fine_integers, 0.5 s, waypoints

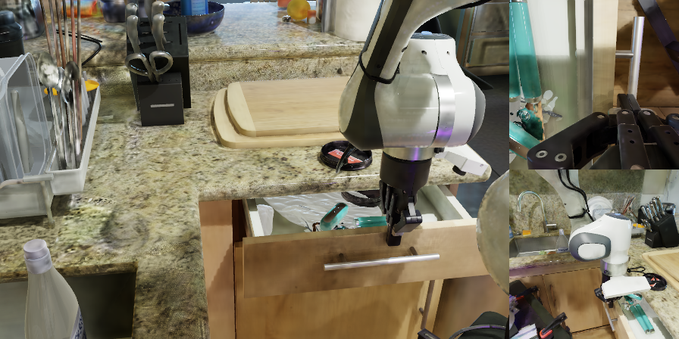R 344 -250 -47, 0 1 -100, -81 58 0, 0. Camera -43 433 502, 64 -60 -49, -68 -73 0
34374,-25037,-4660,-14316,27904,119,13

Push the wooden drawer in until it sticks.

31653,-23094,-511,-14390,27891,-13,4014
